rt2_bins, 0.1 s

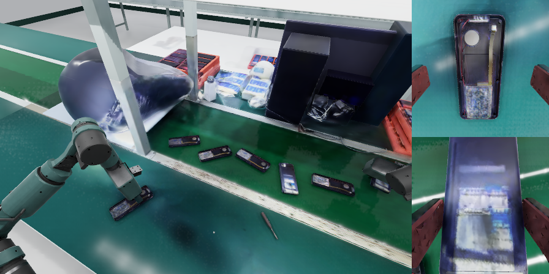R 688 -603 47, 44 -36 -82, -62 -78 0, 55. L 630 235 64, 7 -8 -99, -73 -68 0, 78. Base. Camera 302 -2 620, 72 1 -69, 1 -100 0

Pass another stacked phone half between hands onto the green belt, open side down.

0 127 127 120 128 129 127 212 128 129 118 132 133 128 24 128 128 128
